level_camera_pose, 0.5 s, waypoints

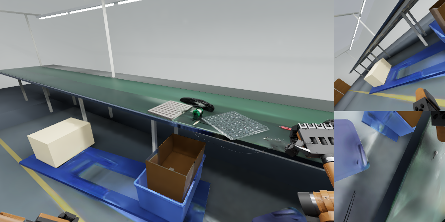R 604 458 645, 0 84 54, -72 38 -58, 22, tips -96 -80 143, -89 -103 141, -64 -118 138, -37 -90 43, -19 -109 34. L -498 783 492, -27 38 88, 96 7 26, 151, tips -94 46 167, -183 208 115, -159 231 111, -37 91 42, -18 109 35. Base. Camera 491, 0 40 92, 100 1 0
R651614411500584554428538442022t500500500i500500500m500500500r500500500l500500500 L375696373473538588596507526151t500500500i500500500m500500500r500500500l500500500 B500500500

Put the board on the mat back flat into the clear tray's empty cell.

R647614417502587549424533444021i500500501m499500500l500500501 Ll500500499
